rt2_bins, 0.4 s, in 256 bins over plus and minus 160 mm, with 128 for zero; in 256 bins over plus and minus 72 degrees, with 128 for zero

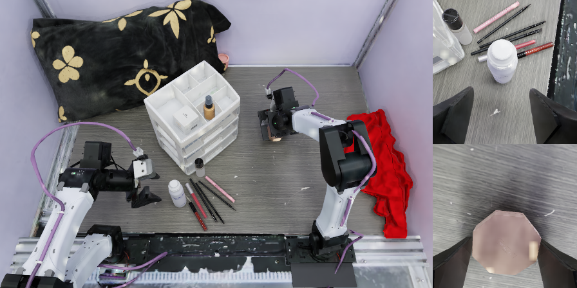R 405 -210 20, 48 10 -87, 21 -98 0, 73. L 151 168 149, 16 -85 -50, -98 -18 0, 63. Camera -174 -10 966, 49 1 -87, -1 -100 -1

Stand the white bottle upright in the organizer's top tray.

0 129 137 177 132 123 130 46 132 109 111 128 127 129 70
